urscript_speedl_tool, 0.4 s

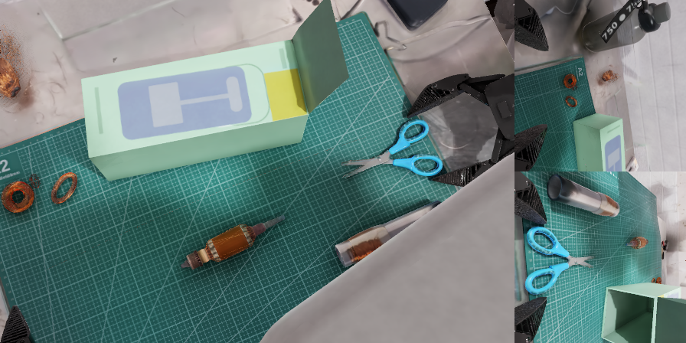R 224 816 232, -83 50 -26, -30 -1 95, 92. L -299 642 14, -6 59 81, 100 1 7, 92. Camera 826, 0 97 24, 100 0 0

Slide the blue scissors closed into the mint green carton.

speedl(in_tool([0.007, 0.004, 0.001, 0.00, 0.02, -0.02]), a=5) # right
rq_move(0) # right
speedl(in_tool([0.000, 0.000, 0.000, 0.00, 0.00, 0.00]), a=5) # left
rq_move(0) # left
